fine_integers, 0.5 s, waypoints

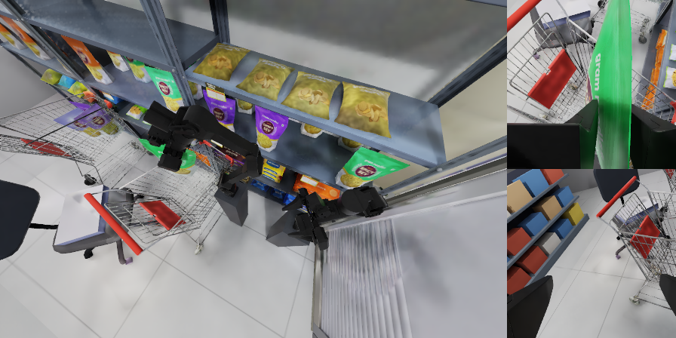R -87 -95 311, -58 74 -34, 81 46 -37, 85. L -55 390 333, -17 62 -77, 93 35 8, 14. Camera -213 -17 815, 43 19 -89, 45 -89 3
-8656,-9501,31141,-11835,-15259,-3360,8529,-5478,39047,33344,-14246,-21137,-6058,1437

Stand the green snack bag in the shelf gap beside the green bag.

-8661,-9494,31139,-11846,-15264,-3364,8593,-17602,31009,31687,-13801,-20892,66,1056
